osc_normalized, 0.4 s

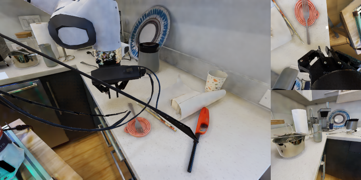R 385 -273 86, 11 13 -99, -75 67 0, 28. Camera 71 -605 410, 68 47 -56, 56 -83 -2

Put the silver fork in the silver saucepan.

[0.006, -0.205, -0.046, 0.001, -0.006, -0.005, 0.37]
